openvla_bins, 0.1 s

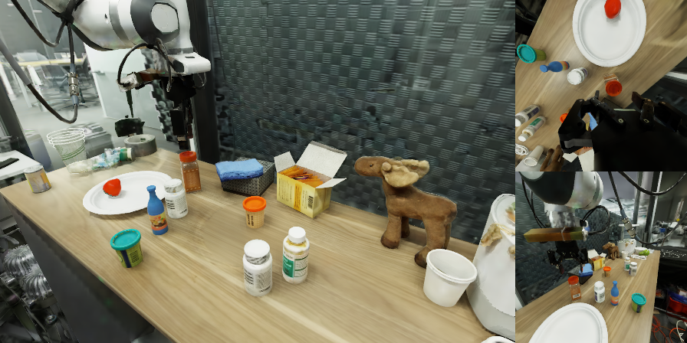R -177 -72 677, 2 90 44, -9 -44 89, 72. Camera 373, -2 -89 -45

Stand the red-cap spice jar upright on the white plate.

128 134 131 128 128 128 220
